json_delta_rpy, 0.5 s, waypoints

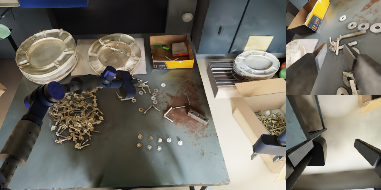R 420 -464 117, 1 1 -100, 1 -100 -1, 90. L 848 174 54, 60 -50 -62, -80 -40 -45, 36. Camera -71 23 1086, 63 9 -77, 13 -99 0

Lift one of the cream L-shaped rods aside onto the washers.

{"right": {"position": {"x": -0.2, "y": 0.1, "z": 0.0}, "rotation": {"roll": 0.0, "pitch": 0.0, "yaw": -0.1}}, "left": {"position": {"x": 7.8, "y": -7.5, "z": -4.4}, "rotation": {"roll": 0.0, "pitch": -0.2, "yaw": -0.4}, "grip": 0.19}}
